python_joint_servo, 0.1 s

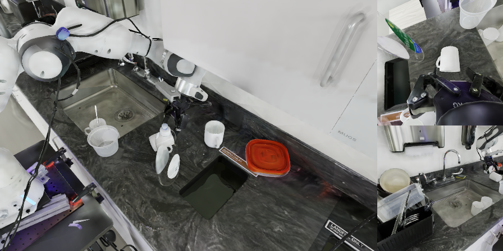R joints -13 41 -7 -80 -6 90 -1, 536 -224 216, -54 0 -84, 27 95 -18, 84. Camera 102 -749 924, 51 49 -71, 70 -72 1
arm.servo_j([-0.226, 0.718, -0.126, -1.392, -0.101, 1.565, -0.016])
arm.gripper.move(0.084)

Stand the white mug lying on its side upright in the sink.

arm.servo_j([-0.230, 0.681, -0.128, -1.530, -0.106, 1.689, -0.018])
